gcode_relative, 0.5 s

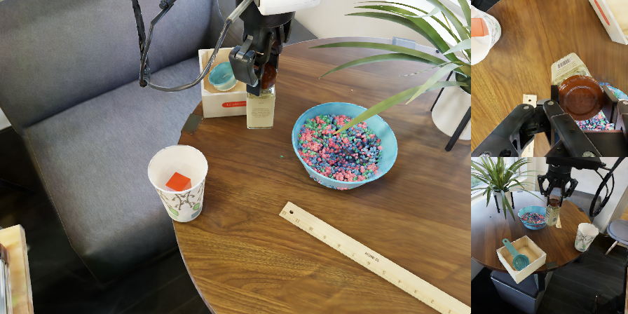R 597 151 197, 2 3 -100, 78 62 3, 46. Camera 394 -283 639, 21 56 -80, 94 -35 0

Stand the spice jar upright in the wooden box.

G91 G1 X15.7 Y103.8 Z-23.1 A0.0 B-0.2 C4.7 S6.9
